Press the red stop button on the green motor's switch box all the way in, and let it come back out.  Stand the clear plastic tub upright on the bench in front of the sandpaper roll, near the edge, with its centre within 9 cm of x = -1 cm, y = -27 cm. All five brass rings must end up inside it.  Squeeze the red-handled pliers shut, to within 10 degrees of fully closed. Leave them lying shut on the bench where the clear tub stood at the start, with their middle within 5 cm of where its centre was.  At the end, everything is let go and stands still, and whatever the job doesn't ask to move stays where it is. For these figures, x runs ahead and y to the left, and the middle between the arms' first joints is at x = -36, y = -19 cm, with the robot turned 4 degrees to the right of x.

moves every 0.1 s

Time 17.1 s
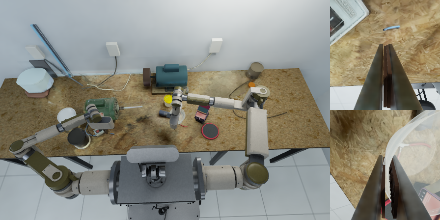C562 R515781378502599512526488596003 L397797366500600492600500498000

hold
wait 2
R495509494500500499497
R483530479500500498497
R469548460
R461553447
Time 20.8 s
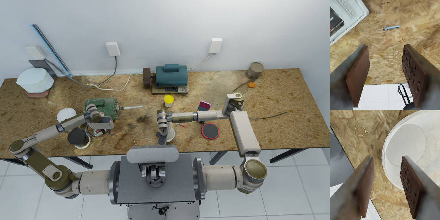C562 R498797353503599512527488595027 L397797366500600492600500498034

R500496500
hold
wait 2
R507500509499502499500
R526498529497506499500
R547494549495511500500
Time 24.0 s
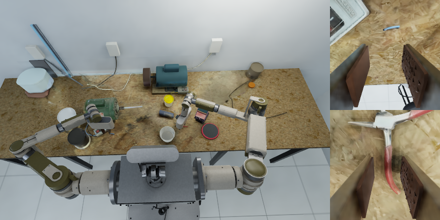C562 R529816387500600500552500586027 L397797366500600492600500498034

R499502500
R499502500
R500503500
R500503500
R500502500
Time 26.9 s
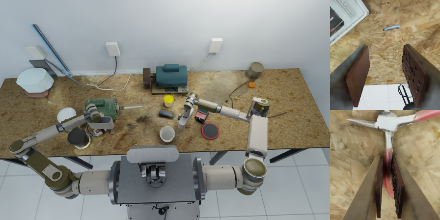C562 R533817386500600501551500586009 L397797366500600492600500498034

R502500500
R502500499
R501499500
R500498500
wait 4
R500500500500500500540
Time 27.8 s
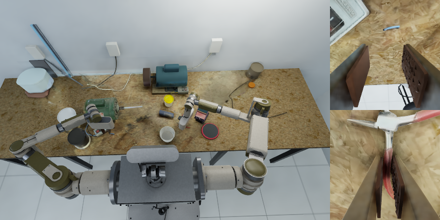C562 R533817386500600501551500586017 L397797366500600492600500498034

R500500500500500500540
R500494500500500500540
R500488500500500500535
R500491501500500500523
R500497501500500500505
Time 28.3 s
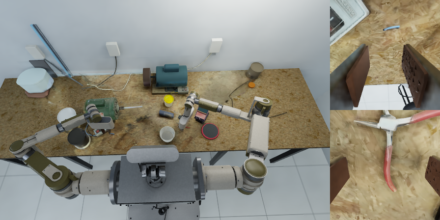C562 R533814386500600500551500586083 L397797366500600492600500498034

hold
hold
R500500501500498500500
R499501502500494500500
R497500504500488500500
R496500506500483500500
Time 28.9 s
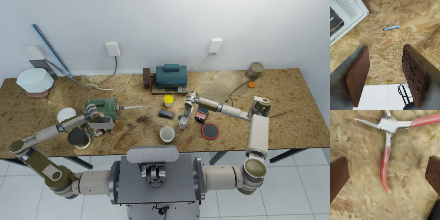C562 R533814386500600500542500591083 L397797366500600492600500498034

R495501507500479500500
R494501507500477500500
R494500507500476500500
R494500508500475500500
R494501508500476500500
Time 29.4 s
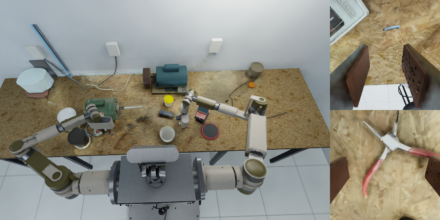C562 R530814391500600500495500600083 L397797366500600492600500498034

R494500507501479500500
R495500506501482500500
R496500504500486500500
R498500502500492500500
R499500501500497500500
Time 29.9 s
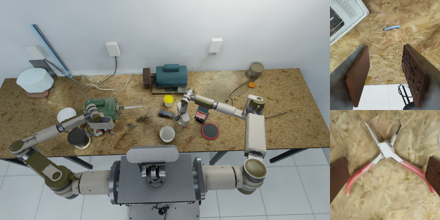C562 R528814393500600501470499596083 L397797366500600492600500498034

hold
hold
hold
hold
R500502500
R500503500
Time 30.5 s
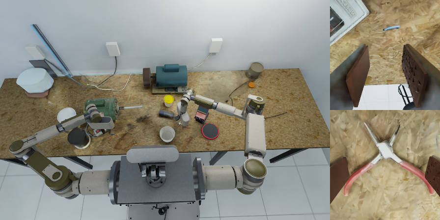C562 R528814393500600501470499595083 L397797366500600492600500498034

R500503500
R500502500
R499502500
R499503500500499500500
R500503499
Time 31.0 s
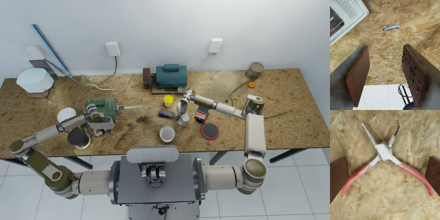C562 R527816393500600501469499595083 L397797366500600492600500498034

R500502499
R499502500
R499503500
R500503500
R500502500
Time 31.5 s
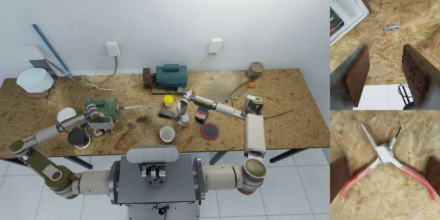C562 R527817393500600501469499595083 L397797366500600492600500498034

R500502500
R500502500
hold
hold
hold
hold
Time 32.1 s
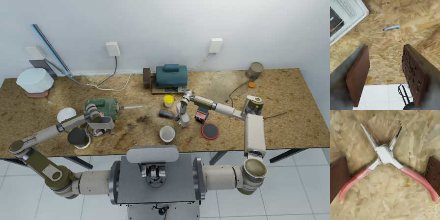C562 R527817393500600501469499595083 L397797366500600492600500498034

R502500500500499500460
R504500501500499500460
R506500502500500500460
R505499502500500500460
R504499501500500500468
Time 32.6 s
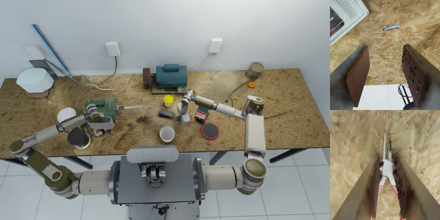C562 R529817393500600501468499595015 L397797366500600492600500498034

R504500500500500500485
R502500500500500500485
R500500500500500500485
R500494500
R500488500
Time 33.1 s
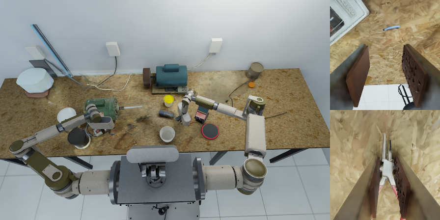C562 R530816393500600501468499595015 L397797366500600492600500498034

R500488501
R500495501
hold
hold
hold
R500500502500499500490
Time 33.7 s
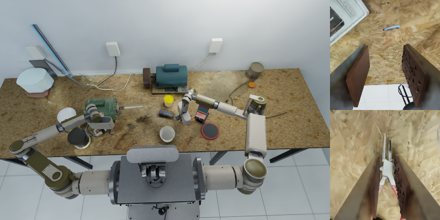C562 R530814393500600501467499594015 L397797366500600492600500498034

R499501509500495500490
R499502517500490500490
R499502523500486500490
R498502527500484500490
R498502527500484500490
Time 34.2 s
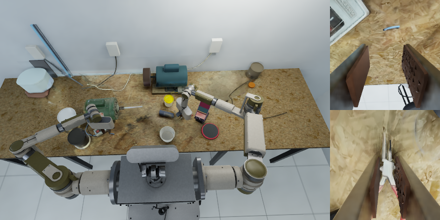C562 R530815404500600501446500584015 L397797366500600492600500498034

R499502527500484500490
R499501524500486500490
R499501517500489500490
R500500510500493500490
R500500504
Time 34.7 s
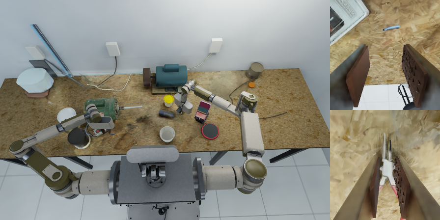C562 R529816414500600500430500572015 L397797366500600492600500498034

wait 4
R500501500
R500502500
R500502500
R500502500
R500503500
R500503500
R500502500
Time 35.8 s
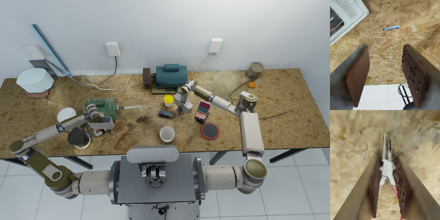C562 R529816414500600501430500571015 L397797366500600492600500498034

hold
hold
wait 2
R500500500500500500520
R500500500500500500520
R500494500500500500510
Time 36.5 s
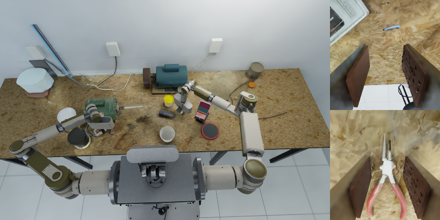C562 R529817414500600500430500571034 L397797366500600492600500498034

R500488500
R500486500
R500485500
R500491501
R500497501
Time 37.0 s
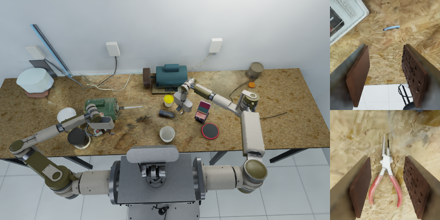C562 R528811414500600501429500571034 L397797366500600492600500498034

hold
hold
R505476508
R515422522500501499500
R521382527
R516399519502500501500
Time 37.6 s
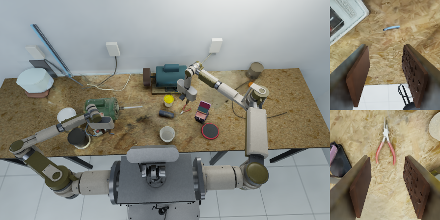C562 R534778421501600500430501571034 L397797366500600492600500498034

R507452509
R502489503
hold
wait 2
L502502499500502500500
L508505498500508501500
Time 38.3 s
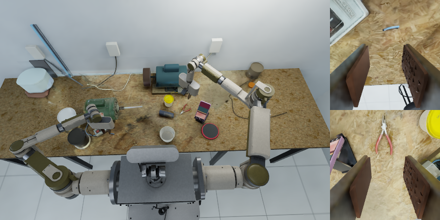C562 R535771422500600501430499572034 L397798366499600492600500495034

L515509498501516501500
L523513496500523500500
L530517493500529500500
L537518492500533500500
L541518489500535499500
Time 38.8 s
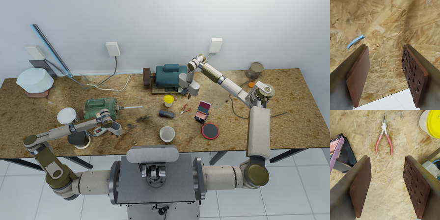C562 R535771422500600501430499571034 L410804364495600494588501452034

L545518487500536498500
L548517484501536498500
L548514483501535497500
L547512482501533497500
L543510482501529497500
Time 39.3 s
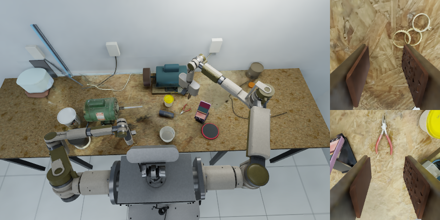C562 R535771422500600501430499571034 L436813357497600499535500406034

L536507484501523497500
L528504488501517498500
L516502492500510499500
L506501497500504499500
hold
